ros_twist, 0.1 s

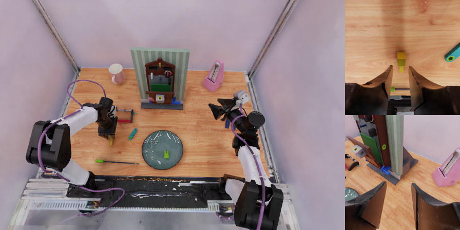R 335 -248 255, 80 60 4, 60 -80 0, 44. L 257 258 35, 13 0 -99, 0 -100 0, 28. Camera -120 -49 917, 50 -1 -86, 1 -100 2

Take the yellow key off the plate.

right_twist: {linear: {x: 0.000, y: 0.000, z: 0.000}, angular: {x: 0.00, y: 0.00, z: 0.00}}
right_gripper: {position: 0.045}
left_twist: {linear: {x: 0.009, y: -0.002, z: 0.074}, angular: {x: 0.02, y: 0.01, z: -0.02}}
left_gripper: {position: 0.039}
